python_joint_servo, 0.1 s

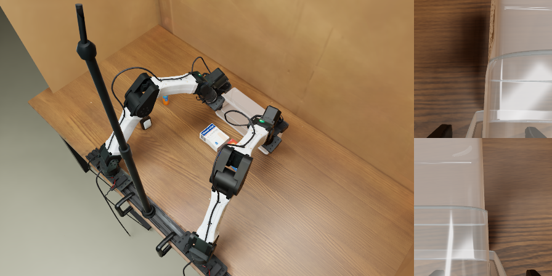R joints 13 123 99 -42 6 14, 506 -159 96, 44 -1 -90, -4 -100 0, 45. L joints -13 129 103 -40 -5 -11, 520 140 76, 41 -2 -91, -4 -100 0, 39. Camera -205 -472 1302, 39 36 -85, 68 -74 0
right.servo_j([0.218, 2.152, 1.719, -0.736, 0.108, 0.246])
right.gripper.move(0.045)
left.servo_j([-0.229, 2.245, 1.797, -0.706, -0.086, -0.188])
left.gripper.move(0.039)

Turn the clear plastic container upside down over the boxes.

right.servo_j([0.201, 2.220, 1.767, -0.749, 0.095, 0.231])
left.servo_j([-0.218, 2.271, 1.849, -0.729, -0.084, -0.186])
left.gripper.move(0.040)
